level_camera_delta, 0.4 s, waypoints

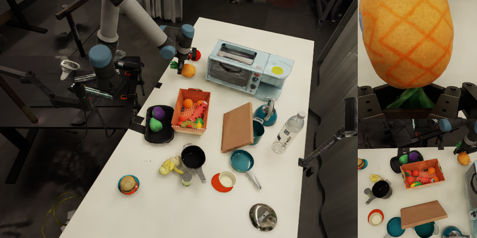R 0 1004 1130, -17 99 -2, -5 -3 -100, 0. Camera 1056, 0 80 59, 100 0 0

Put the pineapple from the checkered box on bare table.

R499502499500500500499
